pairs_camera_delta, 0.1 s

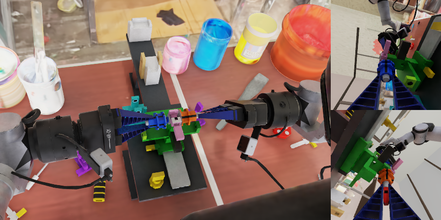R 81 14 747, -96 14 -24, 26 15 -95, 12. L -37 27 717, 96 -13 25, -8 73 68, 23. Camera 856, 14 -53 -83

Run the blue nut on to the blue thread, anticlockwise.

R: position x=+0 y=-3 z=-2 rotation rx=+21.7 ry=-3.4 rz=+6.3 grip=-12 | L: position x=+3 y=+1 z=+1 rotation rx=-8.3 ry=+1.1 rz=-2.0 grip=-23
